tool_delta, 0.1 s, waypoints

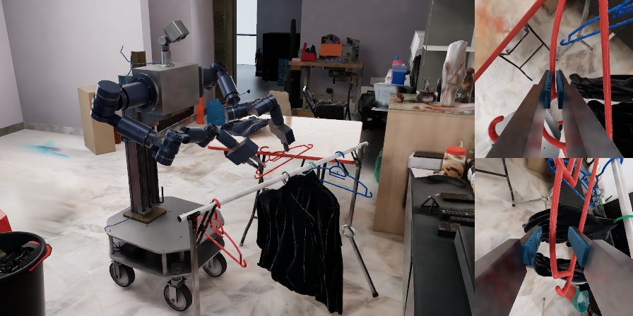R 116 737 1895, 76 65 6, 57 -61 -55, 35. L 250 684 2013, 30 89 34, 47 18 -86, 7. Base. Head 17 54. Camera 1073, 0 34 94, 100 0 0

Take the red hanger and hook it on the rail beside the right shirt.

R500500500500500500465 L500500500500500500493 B500500500 E500499
